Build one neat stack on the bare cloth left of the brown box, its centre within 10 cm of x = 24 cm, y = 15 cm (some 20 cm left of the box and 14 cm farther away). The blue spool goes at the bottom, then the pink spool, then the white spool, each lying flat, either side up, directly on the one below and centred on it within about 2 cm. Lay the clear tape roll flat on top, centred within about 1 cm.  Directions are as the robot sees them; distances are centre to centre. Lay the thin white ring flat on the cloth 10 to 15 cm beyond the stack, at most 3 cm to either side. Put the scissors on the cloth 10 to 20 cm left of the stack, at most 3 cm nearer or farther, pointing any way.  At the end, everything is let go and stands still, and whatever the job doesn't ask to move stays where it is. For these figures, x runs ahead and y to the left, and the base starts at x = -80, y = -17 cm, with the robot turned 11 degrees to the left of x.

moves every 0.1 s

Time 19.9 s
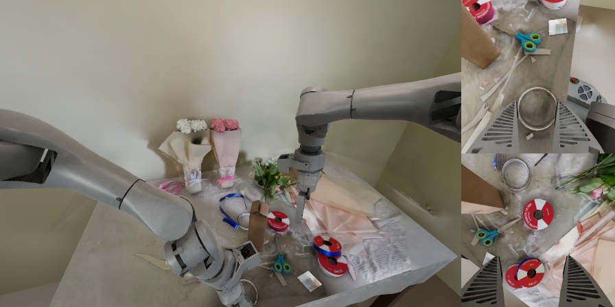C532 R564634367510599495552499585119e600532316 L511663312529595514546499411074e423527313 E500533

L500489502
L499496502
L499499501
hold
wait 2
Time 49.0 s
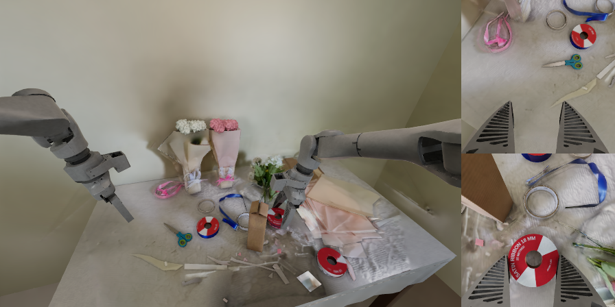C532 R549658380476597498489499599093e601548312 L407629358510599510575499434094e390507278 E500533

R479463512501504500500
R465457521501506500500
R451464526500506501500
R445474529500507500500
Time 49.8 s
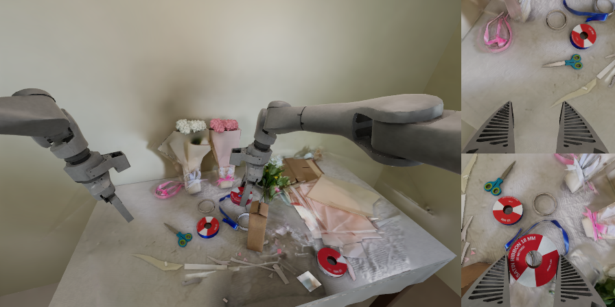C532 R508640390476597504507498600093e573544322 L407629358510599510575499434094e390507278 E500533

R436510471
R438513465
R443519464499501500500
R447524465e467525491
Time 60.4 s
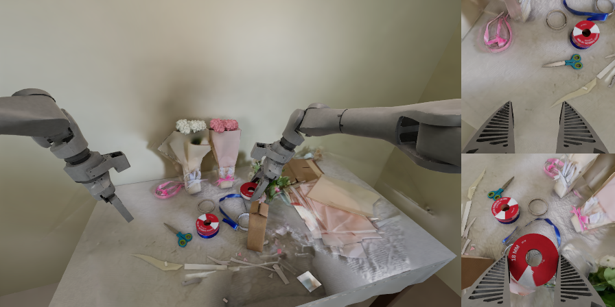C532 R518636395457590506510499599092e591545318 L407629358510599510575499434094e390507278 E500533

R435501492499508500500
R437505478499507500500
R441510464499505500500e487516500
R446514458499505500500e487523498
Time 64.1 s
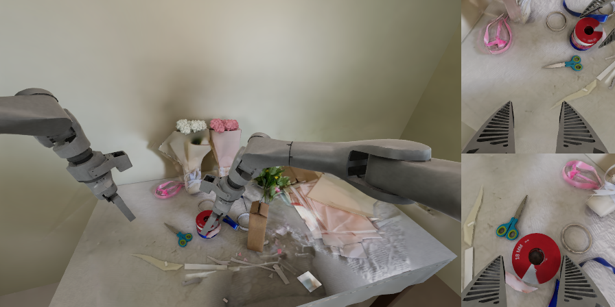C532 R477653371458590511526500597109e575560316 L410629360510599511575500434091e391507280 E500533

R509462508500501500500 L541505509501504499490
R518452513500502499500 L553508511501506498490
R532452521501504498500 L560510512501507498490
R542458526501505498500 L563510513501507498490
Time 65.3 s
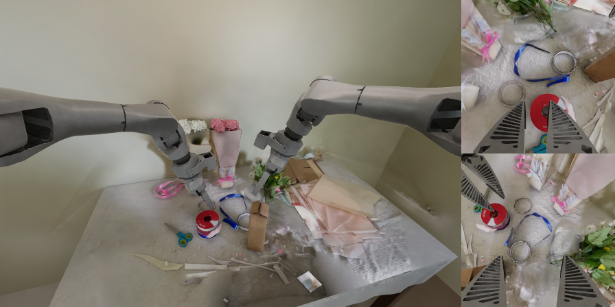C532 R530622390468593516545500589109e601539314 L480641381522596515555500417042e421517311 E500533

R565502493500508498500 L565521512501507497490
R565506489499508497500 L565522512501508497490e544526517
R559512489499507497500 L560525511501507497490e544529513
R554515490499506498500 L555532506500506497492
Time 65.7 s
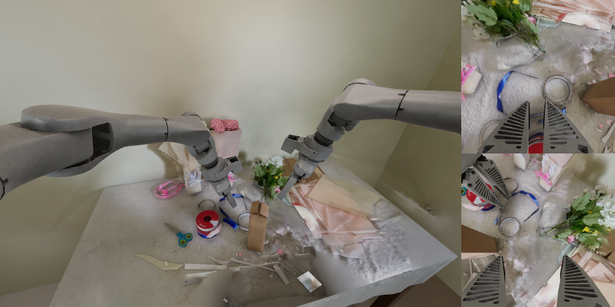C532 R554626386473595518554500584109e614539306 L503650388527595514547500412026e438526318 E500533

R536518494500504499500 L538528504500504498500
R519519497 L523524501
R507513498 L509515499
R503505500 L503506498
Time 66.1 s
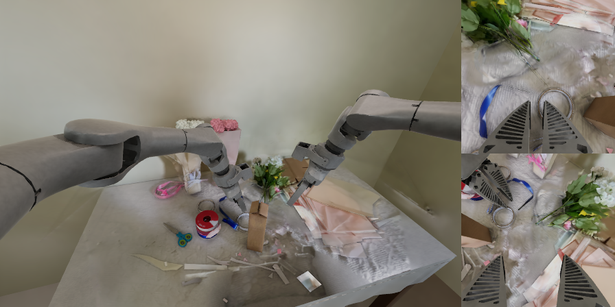C532 R561631385474595518557500582109e618541302 L511657389529595513545499411024e447531320 E500533

hold
hold
hold
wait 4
L500509499501501500500
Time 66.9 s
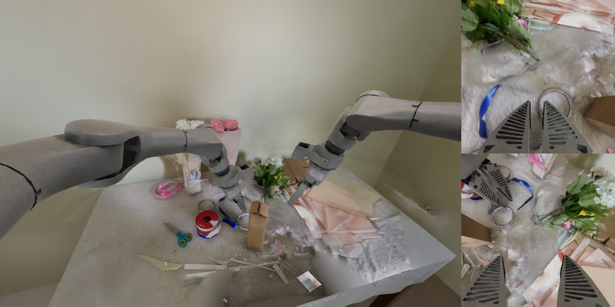C532 R561632385474595519556499583109e618541302 L511658389529595514545499411024e448532320 E500533

L499518498
L499519497
L499516500
L500510501
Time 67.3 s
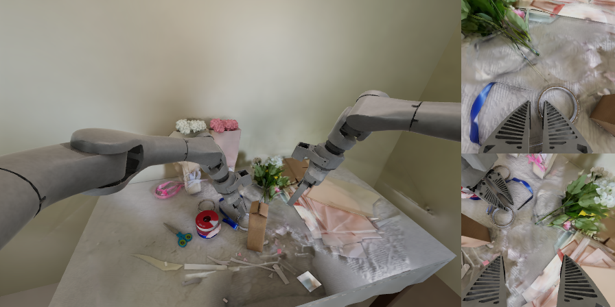C532 R561632385474595519556499583109e618541302 L511664389529595514544500410024e448536320 E500533

L501505499
L501502500500500500495
L501501500500500500495
L500500500500500500490
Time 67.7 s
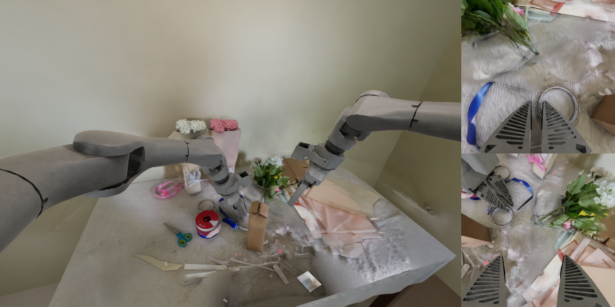C532 R561632385474595519556499583109e618541302 L511665389529595514544500410017e449537320 E500533

L500500500500500500490
L500500500500500500492
L500500500500500500495
L500500500500500500495
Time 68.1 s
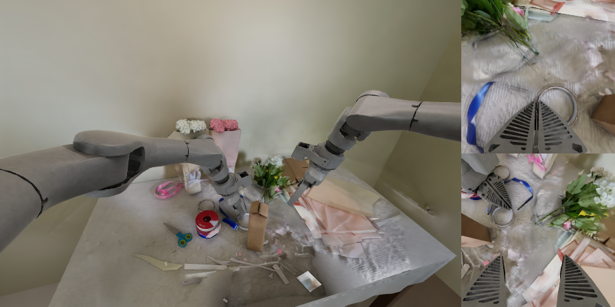C532 R561632385474595519556499583109e618541302 L511665389529595514544500410003e449537320 E500533

hold
hold
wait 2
L500496500500500500505
L500493500
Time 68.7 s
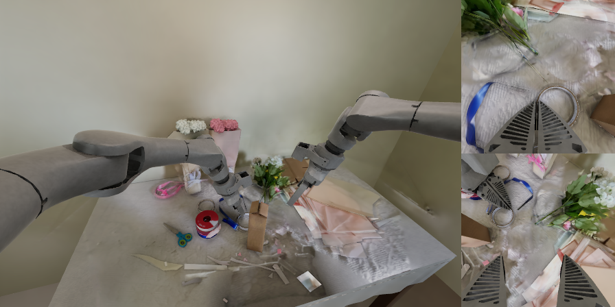C532 R561632385474595519556499583109e618541302 L511665389529595514544500410002e449536320 E500533

L500487501
L499483501
L500487501
L500494501
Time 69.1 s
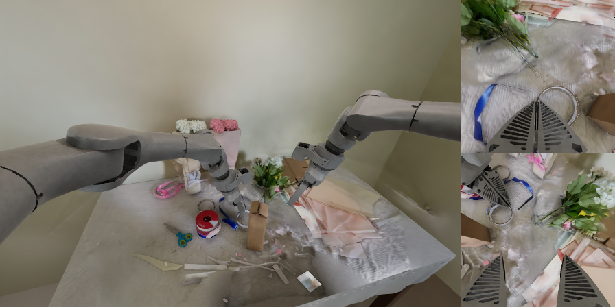C532 R561632385474595519556499583109e618541302 L511661389529595514543500410002e447534320 E500533

L500497500
L500498500
L500498501
hold
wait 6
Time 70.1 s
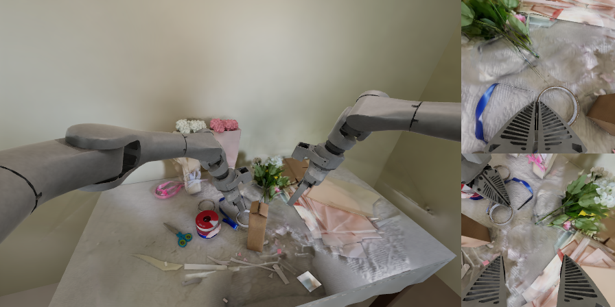C532 R561632385474595519556499583109e618541302 L511661389529595514544500410002e447533320 E500533

L499487501
L497475503
L485463516500497500500
L474457527500495500500
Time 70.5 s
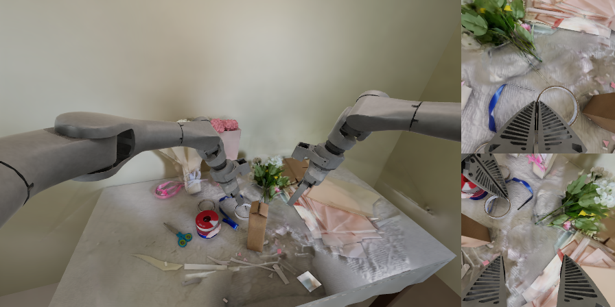C532 R561632385474595519556499583109e618541302 L508650392529595514546499411002e445528320 E500533

L463460540501493500500
L457467546501492500500
L453474537501491501500
L454477528502491501500
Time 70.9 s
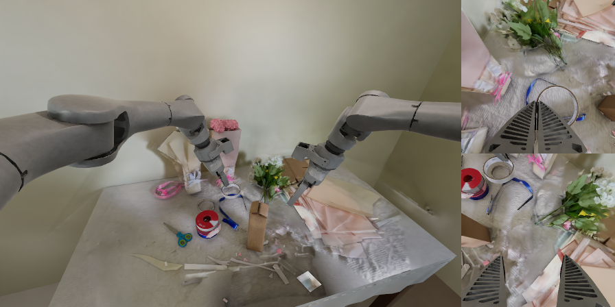C532 R561632385474595519556499583109e618541302 L492637406528594517556498417002e444521319 E500533

L454487504501493501500e460494494
L457494484500494501500e441497488
L462504463499495501500
L467510452499495501500
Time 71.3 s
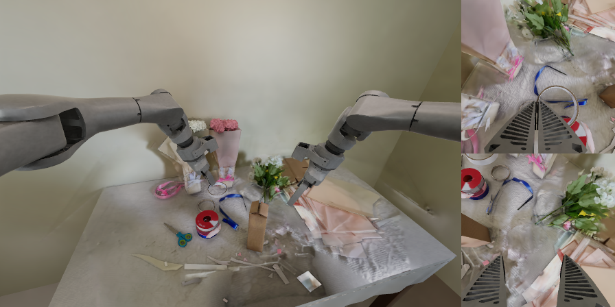C532 R561632385474595519556499583109e618541302 L478633398526594521563500422002e424520313 E500533

L470516447499496500500
L471522447499497500500
L479525463
L487525479499498501500
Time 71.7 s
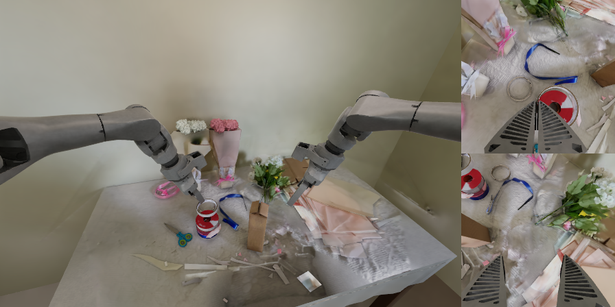C532 R561632385474595519556499583109e618541302 L470641381524595521566500425002e408524304 E500533

L496515491
L501506496
L502501500
hold
hold
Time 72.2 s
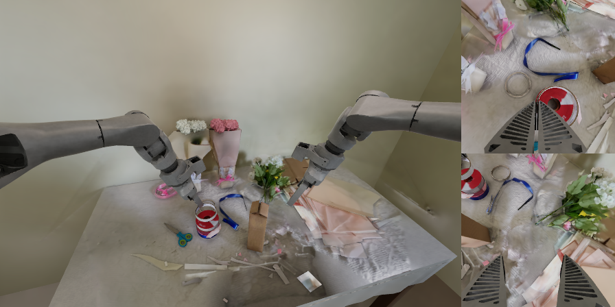C532 R561632385474595519556499583109e618541302 L469643380524595521566499425002e407525303 E500533

hold
hold
hold
L500509500
L501517500
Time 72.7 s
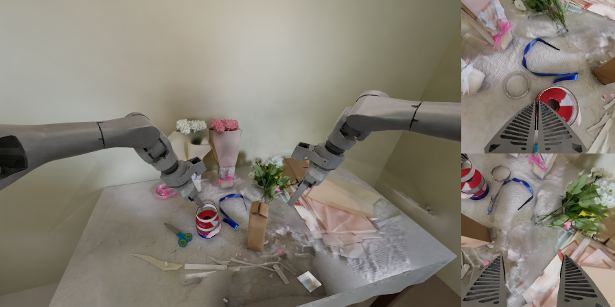C532 R561632385474595519556499583109e618541302 L470645380525595521566499425002e407526303 E500533

L499519500
L498518499
L497512500
L497508500
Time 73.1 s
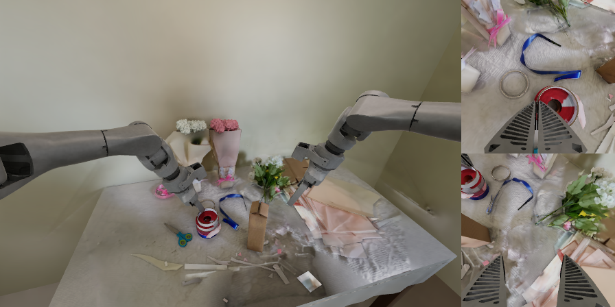C532 R561632385474595519556499583109e618541302 L470650379525595521566499425002e407529304 E500533

L498504501500501500519
L498503500500501500519
L497502500500500501512
L497502500
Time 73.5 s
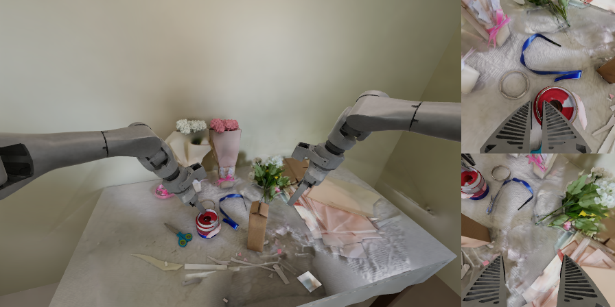C532 R561632385474595519556499583109e618541302 L470651380525594521566499425019e407529304 E500533

L497502500
L498502499
L498501499
hold
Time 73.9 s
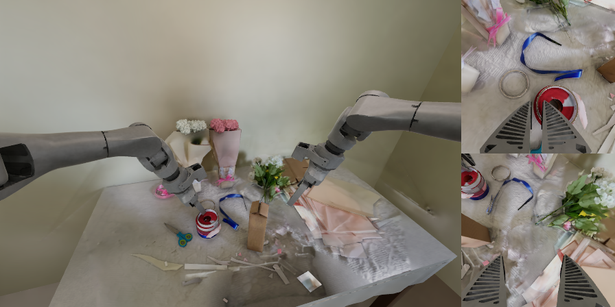C532 R561632385474595519556499583109e618541302 L470651379525595521566499425020e408529304 E500533

hold
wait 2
L500491500
L500481500
L497464500
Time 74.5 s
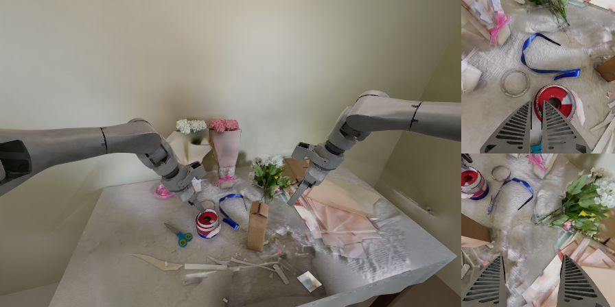C532 R561632385474595519556499583109e618541302 L469647379524595520566499425020e407527303 E500533

L493452499
L484453496
L476459492
L477472493
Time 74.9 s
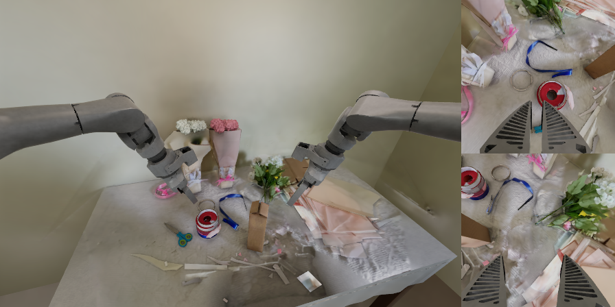C532 R561632385474595519556499583109e618541302 L463631376525595520566499425020e401519297 E500533

L481482497
L491492498
L497497499
hold
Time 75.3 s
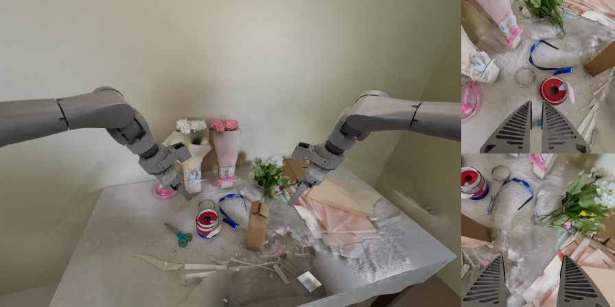C532 R561632385474595519556499583109e618541302 L459628375525595521566499425020e399517294 E500533

hold
hold
hold
hold
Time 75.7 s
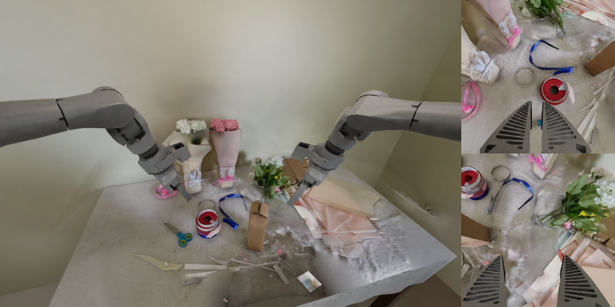C532 R561632385474595519556499583109e618541302 L459628375525595521566499425020e399517294 E500533

hold
hold
hold
hold
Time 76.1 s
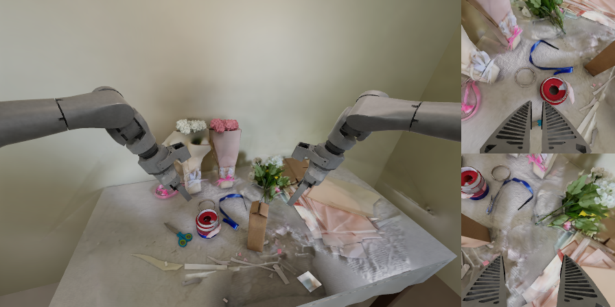C532 R561632385474595519556499583109e618541302 L459628375525595521566499425020e399517294 E500533

hold
hold
hold
hold
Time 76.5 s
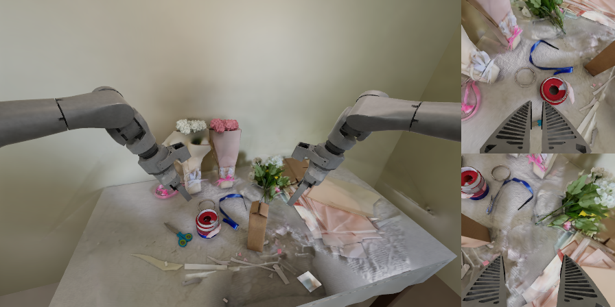C532 R561632385474595519556499583109e618541302 L459628375525595521566499425020e399517294 E500533

done
